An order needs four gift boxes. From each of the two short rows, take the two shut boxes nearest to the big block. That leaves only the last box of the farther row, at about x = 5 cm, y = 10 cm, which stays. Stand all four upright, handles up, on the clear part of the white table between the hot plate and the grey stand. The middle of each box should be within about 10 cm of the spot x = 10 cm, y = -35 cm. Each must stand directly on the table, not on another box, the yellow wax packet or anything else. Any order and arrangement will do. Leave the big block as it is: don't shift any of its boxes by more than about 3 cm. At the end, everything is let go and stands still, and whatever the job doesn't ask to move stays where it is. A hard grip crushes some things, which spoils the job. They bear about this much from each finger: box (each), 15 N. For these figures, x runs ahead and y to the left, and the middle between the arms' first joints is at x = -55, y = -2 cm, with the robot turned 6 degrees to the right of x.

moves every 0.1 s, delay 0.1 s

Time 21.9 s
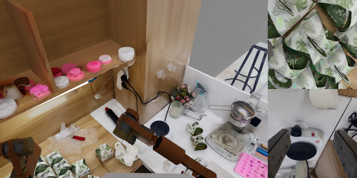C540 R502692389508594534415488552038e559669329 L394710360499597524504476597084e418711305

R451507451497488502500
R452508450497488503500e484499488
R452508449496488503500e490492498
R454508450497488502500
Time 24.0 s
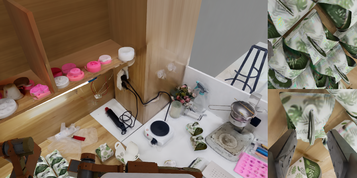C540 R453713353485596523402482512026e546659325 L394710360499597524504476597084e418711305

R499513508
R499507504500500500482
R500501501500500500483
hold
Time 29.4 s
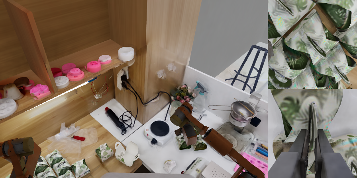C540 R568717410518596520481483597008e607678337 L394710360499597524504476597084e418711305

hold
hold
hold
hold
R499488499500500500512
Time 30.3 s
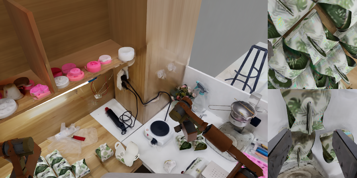C540 R564707409517596522477483596036e604674340 L394710360499597524504476597084e418711305

R440477492505475498500e467494499
R434480490505473498500e463495497
R434481489505473498500
R434484485506473498500
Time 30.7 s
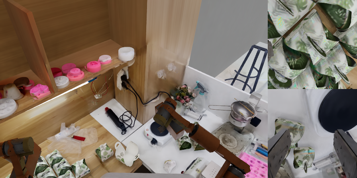C540 R539697406510594533443478579037e592671340 L394710360499597524504476597084e418711305

R434488482506474498500
R435493477505473498500e470500491
R436496474505473498500e471502489
R437501471505473498500
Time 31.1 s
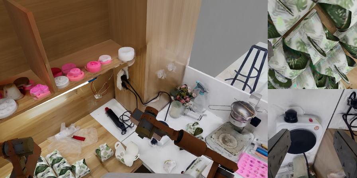C540 R511692399497590543416475548037e580668339 L394710360499597524504476597084e418711305

R438502469505473498500
R440505466505473498500
R440507465505473498500
R441508465505473498500e475506484
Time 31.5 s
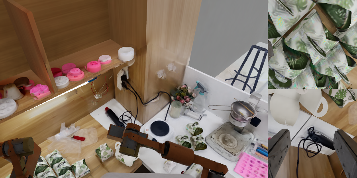C540 R485693386482587545403476508037e571668335 L394710360499597524504476597084e418711305

R442508464505473498500e473507481
R442510463505474498500
R442510463505474498500
R449513470504476498500
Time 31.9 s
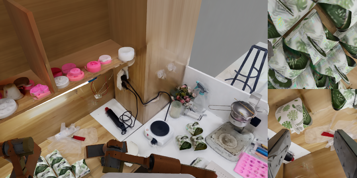C540 R460697372467585542408480467037e561669329 L394710360499597524504476597084e418711305

R457516476503479499500e479504482
R473517488502486499500e487509484
R487519496501491499500
R495511500501495500500
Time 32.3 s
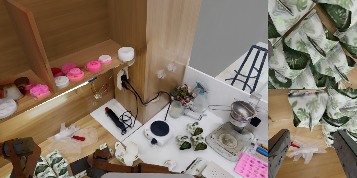C540 R444703364458584535420484443037e553670324 L394710360499597524504476597084e418711305

R499504501
hold
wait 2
R495504506500500500495
R490509512501500499495
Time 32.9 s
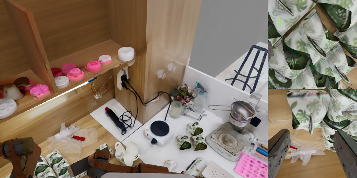C540 R443706365457583535421484441036e553670324 L394710360499597524504476597084e418711305

R486514515501500499490
R484515515501500499491
R487515512500500499494
R490513509
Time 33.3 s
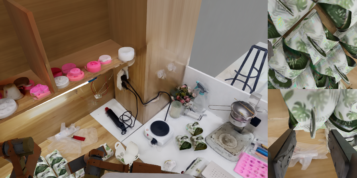C540 R438712371459584536421486440026e549666323 L394710360499597524504476597084e418711305

R493512507
R494511506
R497506504500500500481
R499501502501500500481
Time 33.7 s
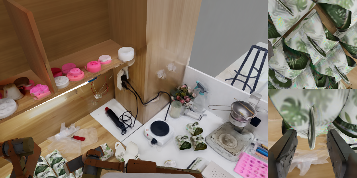C540 R435717374459584535421486440017e546660324 L394710360499597524504476597084e418711305

R500500500500500500495
hold
hold
hold
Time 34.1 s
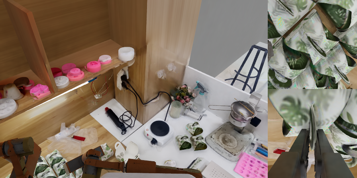C540 R435718374459584535421487440003e546660324 L394710360499597524504476597084e418711305

hold
R501490500
R502481500
R503472500e501500500
R503467500e499499500
R502461500
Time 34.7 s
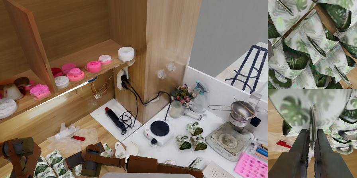C540 R436709374459584535421487440003e547658325 L394710360499597524504476597084e418711305

R501457500
R500464501
R500473500
R500486500
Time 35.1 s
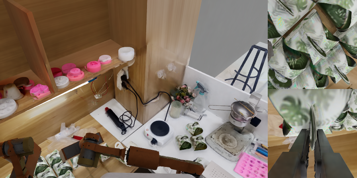C540 R436693374459584535421486440003e546652327 L394710360499597524504476597084e418711305

R500496500
hold
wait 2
R508496509500504500500
R516493518500508500500
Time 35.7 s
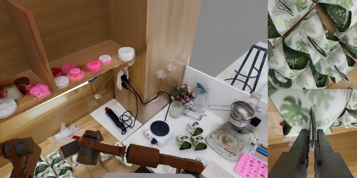C540 R436691374459584536421486441003e547651328 L394710360499597524504476597084e418711305

R532493525501514500500
R545493528501518500500
R557497528500520500500
R564499526500522500500e527526508
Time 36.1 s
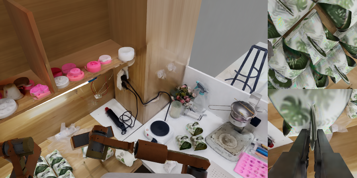C540 R451687383468584544410486460003e553653332 L394710360499597524504476597084e418711305

R567500526500523499500e525526505
R565501523500523500500
R565500524500523500500
R566500525500523500500
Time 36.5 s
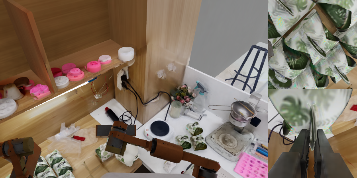C540 R479687394485584552401486493003e565662336 L394710360499597524504476597084e418711305

R565500526500522500500
R565501526500522500500
R565502527500523500500e520509504
R565502528500523500500e518507503
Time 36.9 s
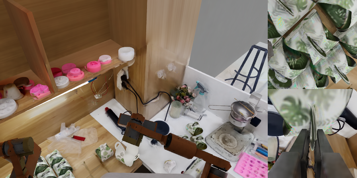C540 R507687404503584554404486526003e575665339 L394710360499597524504476597084e418711305

R563503529500523500500
R563503530500523500500
R563505531500523499500
R562505533500523499500
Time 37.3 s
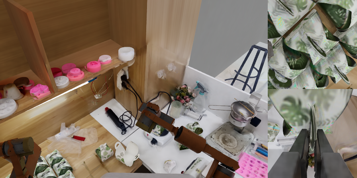C540 R534689416521584550419486557003e583666340 L394710360499597524504476597084e418711305

R560507533500523500500e508494505
R558508532500522500500e505492504
R542521524500515500500
R529532518500508500500
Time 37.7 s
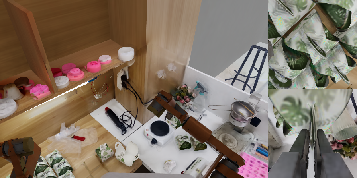C540 R559693429536584541441487580003e587664342 L394710360499597524504476597084e418711305

R517541511500503500500
R508544506
R503536503
R502527501
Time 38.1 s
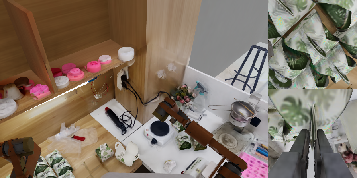C540 R566709433538584539445486582003e590668341 L394710360499597524504476597084e418711305

R501519501e495507494
R500515500e494506495
R499509499
R500503500
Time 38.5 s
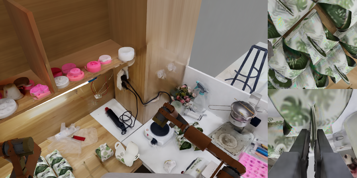C540 R566717433538584539445486582003e589671339 L394710360499597524504476597084e418711305

hold
hold
hold
R500500500500500500514
R500499500500500500514
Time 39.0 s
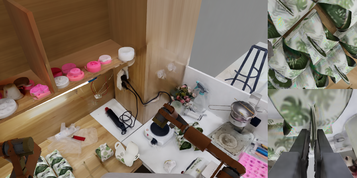C540 R566717433538584539445486582007e589672339 L394710360499597524504476597084e418711305

R500500500500500500505
hold
hold
hold
R499489498500500500511
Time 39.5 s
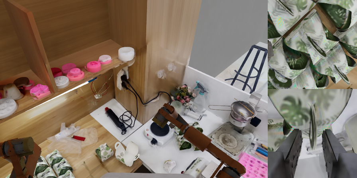C540 R566717433538584539445486582017e589672339 L394710360499597524504476597084e418711305

R497479497500500500511
R490469493500500500518
R485464488500500500515
R475464481500500500515
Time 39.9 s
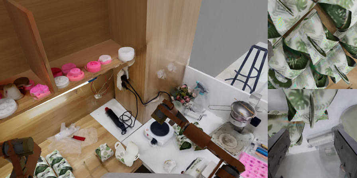C540 R563708431538584539445487583040e587669340 L394710360499597524504476597084e418711305

R468467476500500500512
R467471476500500501513
R471474478500500500510
R479481484500500500507
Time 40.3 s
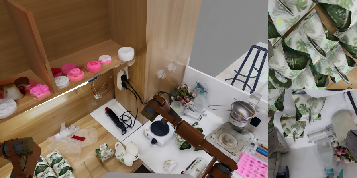C540 R551694422538584538445487583062e580666340 L394710360499597524504476597084e418711305

R485487490
R493494495
R498498499
hold
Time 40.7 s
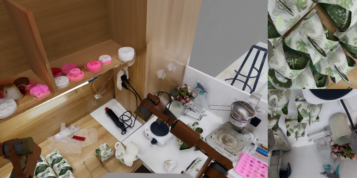C540 R546690418538584538445487583067e575664339 L394710360499597524504476597084e418711305

hold
hold
hold
hold
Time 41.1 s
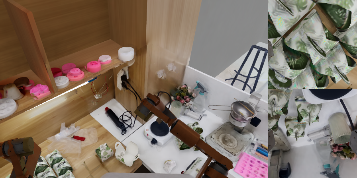C540 R546690418538584539445487583067e575664339 L394710360499597524504476597084e418711305

hold
hold
hold
hold
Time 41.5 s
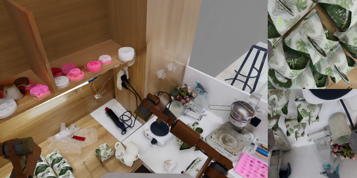C540 R546690418538584539445487583067e575664339 L394710360499597524504476597084e418711305

hold
hold
hold
hold
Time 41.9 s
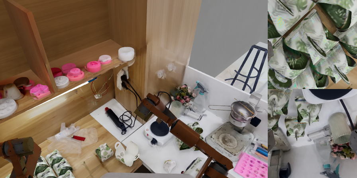C540 R546690418538584539445487583067e575664339 L394710360499597524504476597084e418711305

done
